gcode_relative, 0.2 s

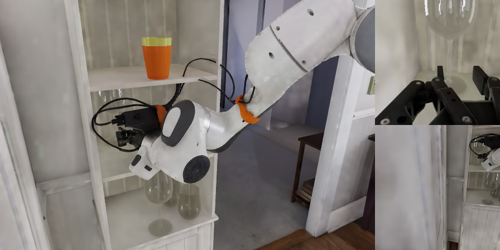R 717 197 330, 100 -7 -5, -7 -100 -2, 44. Camera 23 559 631, 70 -62 -35, -66 -75 0

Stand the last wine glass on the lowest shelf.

G91 G1 X3.5 Y0.2 Z0.2 A0.0 B0.0 C0.0 S44.2
